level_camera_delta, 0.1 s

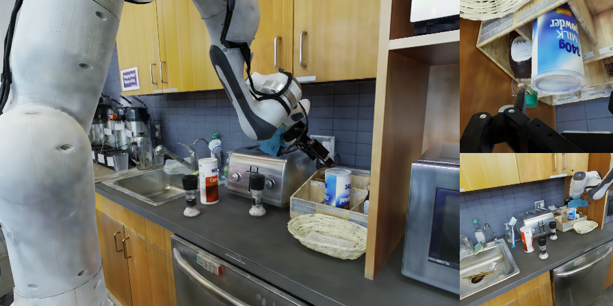R 280 193 825, 69 71 14, -20 0 98, 86. Camera 418, -1 19 98, 100 3 0

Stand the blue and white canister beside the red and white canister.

R507510503500500500501
